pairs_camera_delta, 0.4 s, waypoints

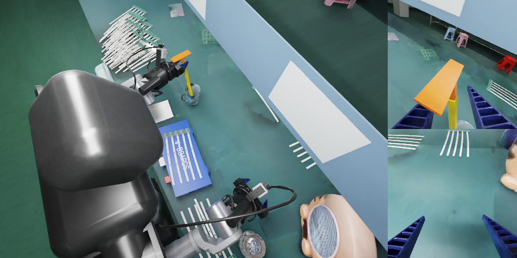R 273 264 827, 65 -17 74, 58 74 -34, 103. L -54 -329 931, 57 -64 51, 81 31 -50, 52. Camera 969, 0 -42 -91

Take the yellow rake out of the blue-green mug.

R: position x=-15 y=-15 z=-10 rotation rx=+4.5 ry=-6.0 rz=+2.1 grip=-39 | L: position x=+0 y=+0 z=+1 rotation rx=+0.0 ry=+0.1 rz=+0.0 grip=-43
